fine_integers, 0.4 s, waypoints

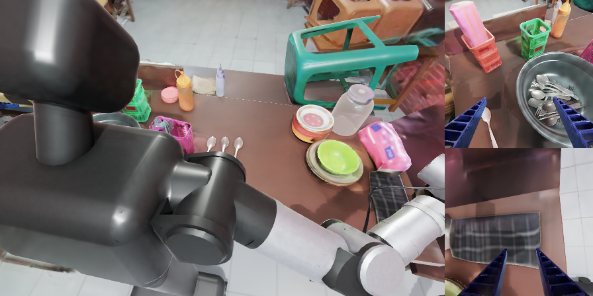R 162 -788 99, 13 -42 -90, -99 3 -16, 45. L 243 426 259, 77 -29 -57, -36 -93 -2, 103. Camera -139 -260 749, 58 10 -81, 17 -99 0
16205,-78752,9857,19688,-21034,6020,4495,24303,42648,25942,26072,-5045,13677,10340

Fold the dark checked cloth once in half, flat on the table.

13325,-78840,3241,19463,-20709,4697,4047,24303,42648,25942,26072,-5045,13677,10340
